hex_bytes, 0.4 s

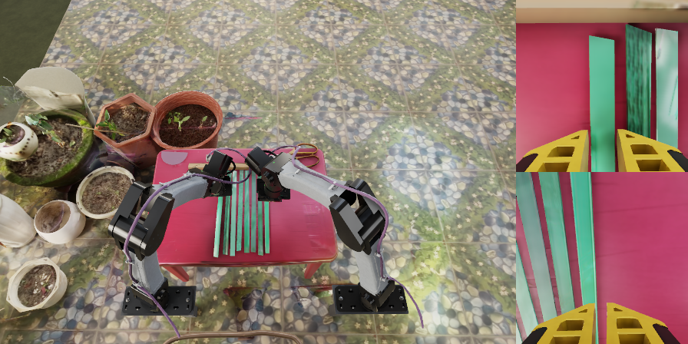R 35 938 403, -4 99 11, 100 4 -1, 3. L -141 979 458, 5 92 38, 100 -5 -1, 15. Camera 995, -1 88 47, 100 1 0

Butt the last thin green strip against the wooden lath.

7E18068317FE7E37FEF938027FE7FC7FD7F5803FFF
